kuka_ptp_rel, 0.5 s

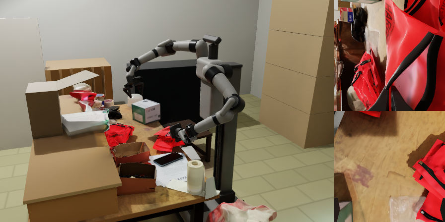R joints -74 60 -77 -75 27 -23 -78, 431 -239 265, -18 47 -86, 93 36 0, 89. L joints -7 68 -45 -114 -66 -35 17, 296 81 105, 22 -92 -33, -21 28 -94, 2. Camera 880 1717 880, -30 -89 -34, -95 32 0

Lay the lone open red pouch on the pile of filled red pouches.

R: GRIP(90.0)
L: PTP_REL {A1 6.10, A2 -1.30, A3 7.16, A4 -0.68, A5 -1.33, A6 -2.75, A7 -1.65}
L: GRIP(0.0)
